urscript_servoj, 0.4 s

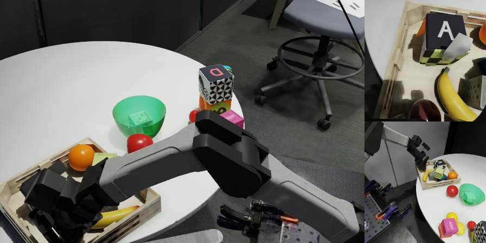R joints 13 146 114 -25 26 26, 573 69 45, 57 -32 -75, -39 -92 9, 63. Camera 165 562 822, 24 -75 -62, -95 -30 0
servoj([0.2187, 2.5482, 1.9924, -0.4394, 0.4553, 0.4513])
rq_move(37)

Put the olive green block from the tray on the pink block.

servoj([0.2131, 2.5267, 2.1534, -0.6144, 0.4459, 0.4413])
